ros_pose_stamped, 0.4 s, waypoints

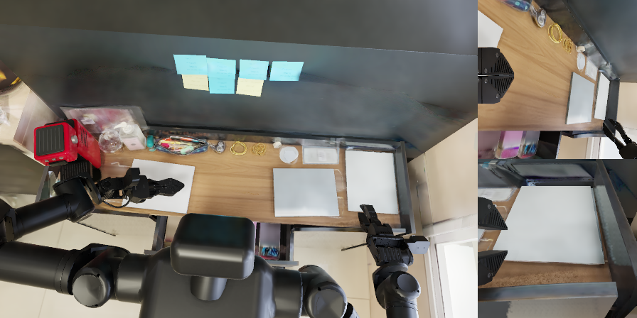R 276 -491 66, 70 4 -72, -72 -3 -70, 27. L 308 166 90, 27 -82 -50, -95 -31 0, 0. Camera 19 -48 1214, 34 1 -94, 8 -100 2
right_pose: {position: {x: 0.2760, y: -0.4907, z: 0.0665}, orientation: {x: -0.670, y: 0.639, z: -0.259, w: 0.273}}
right_gripper: {position: 0.0274}
left_pose: {position: {x: 0.3077, y: 0.1655, z: 0.0898}, orientation: {x: 0.701, y: -0.509, z: 0.405, w: 0.294}}
left_gripper: {position: 0.0000}

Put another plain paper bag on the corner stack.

right_pose: {position: {x: 0.2640, y: -0.4923, z: 0.1038}, orientation: {x: -0.669, y: 0.638, z: -0.265, w: 0.274}}
right_gripper: {position: 0.0000}
left_pose: {position: {x: 0.3079, y: 0.1657, z: 0.0898}, orientation: {x: 0.700, y: -0.510, z: 0.405, w: 0.294}}
